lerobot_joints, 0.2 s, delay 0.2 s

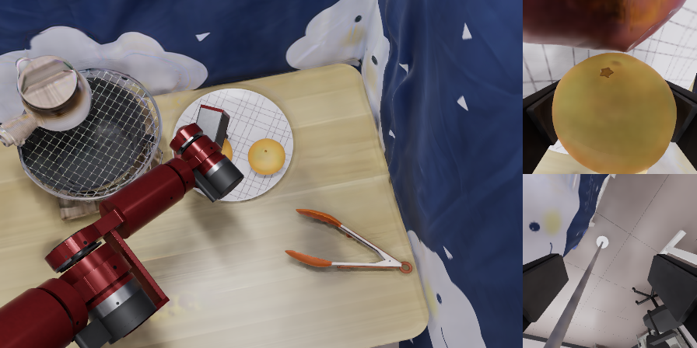R joints 137 -57 50 116 64 -123 -158, 289 -433 206, -1 0 -100, 61 -79 0, 78. L joints -135 -122 139 -12 -9 48 -123, 547 103 37, 28 -12 -95, 90 -30 31, 67. Camera 48 39 1259, 35 -2 -94, -6 -100 0
{"right_j1.pos": 137.0, "right_j2.pos": -56.9, "right_j3.pos": 49.5, "right_j4.pos": 116.4, "right_j5.pos": 64.2, "right_j6.pos": -122.8, "right_j7.pos": -157.6, "right_grip.pos": 99, "left_j1.pos": -134.6, "left_j2.pos": -121.7, "left_j3.pos": 138.9, "left_j4.pos": -12.3, "left_j5.pos": -8.8, "left_j6.pos": 48.1, "left_j7.pos": -122.8, "left_grip.pos": 86}

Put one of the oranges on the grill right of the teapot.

{"right_j1.pos": 137.0, "right_j2.pos": -56.9, "right_j3.pos": 49.5, "right_j4.pos": 116.4, "right_j5.pos": 64.2, "right_j6.pos": -122.8, "right_j7.pos": -157.6, "right_grip.pos": 99, "left_j1.pos": -135.8, "left_j2.pos": -121.4, "left_j3.pos": 140.2, "left_j4.pos": -13.9, "left_j5.pos": -10.2, "left_j6.pos": 50.5, "left_j7.pos": -122.0, "left_grip.pos": 80}
